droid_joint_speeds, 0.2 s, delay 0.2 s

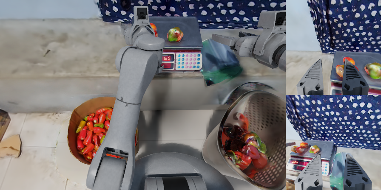R joints -6 -51 -25 -111 100 -55 -52, 719 -221 685, 85 11 -52, 12 -99 -2, 101. L joints 7 -4 14 -88 -27 65 42, 818 142 654, 88 15 -46, 13 -99 -8, 94. Base. Camera 248 120 1117, 46 -1 -89, -2 -100 0

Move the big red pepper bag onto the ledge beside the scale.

[0.00, 0.00, 0.00, 0.00, 0.00, 0.00, 0.00, 0.15, 0.00, 0.00, 0.00, 0.00, 0.00, 0.00, 0.00, 0.22, 0.000, 0.000, -0.10]
